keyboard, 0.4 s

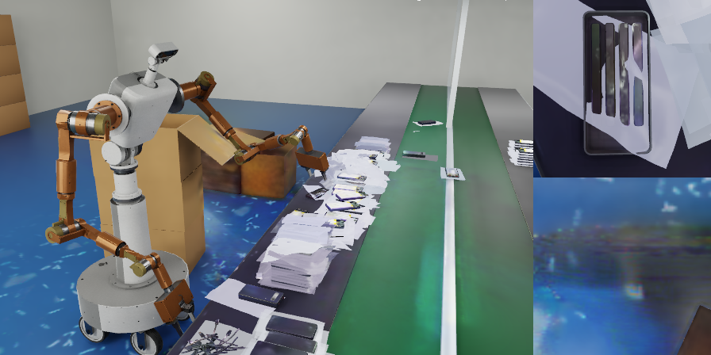R -296 1112 1446, 39 91 -16, -34 -1 -94, 84. L 251 788 2186, 31 90 30, 72 -1 -69, 84. Base. Camera 896, 0 34 94, 100 0 0

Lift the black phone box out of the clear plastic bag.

R> x1 L> a5 f15 s4
